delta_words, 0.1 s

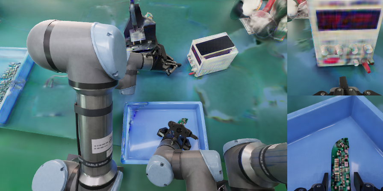R 94 740 141, 29 82 49, 86 0 -50, 44. L 129 726 487, 88 45 17, 19 0 -98, 1. Camera 764, -7 91 40, 100 7 0

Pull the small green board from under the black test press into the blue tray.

R right 1 tipaway 0 L close 1
